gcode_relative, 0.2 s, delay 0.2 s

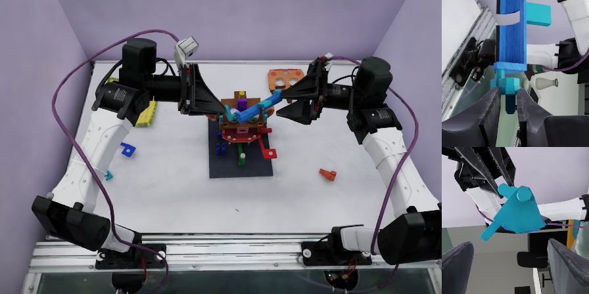R 269 -105 391, 21 98 -5, -3 -5 -100, 60. L 250 44 399, 9 -97 -22, -37 -24 90, 15. Camera -164 54 954, 49 -2 -87, -2 -100 1

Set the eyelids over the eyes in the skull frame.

T1 G91 G1 X1.3 Y5.1 Z-0.3 A0.1 B0.2 C0.1 S60.7
T2 G91 G1 X0.0 Y0.0 Z0.0 A0.0 B0.0 C0.0 S0.0
